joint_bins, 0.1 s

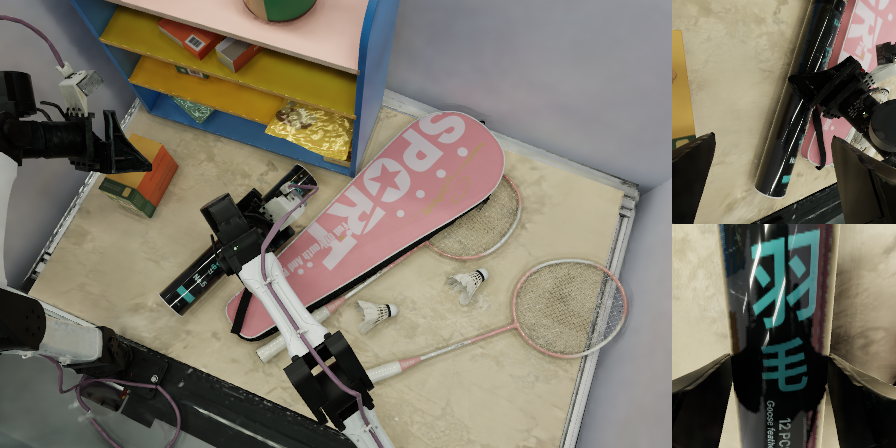R joints 57 143 123 -42 25 76, 351 172 37, 57 14 -81, -33 -87 -38, 66. L joints 28 93 91 -66 43 9, 338 367 239, 58 -46 -68, -1 -83 56, 85. Camera 135 -106 1047, 27 11 -95, 39 -92 0

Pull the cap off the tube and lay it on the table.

128 125 128 124 128 128 77 128 128 128 128 128 128 254
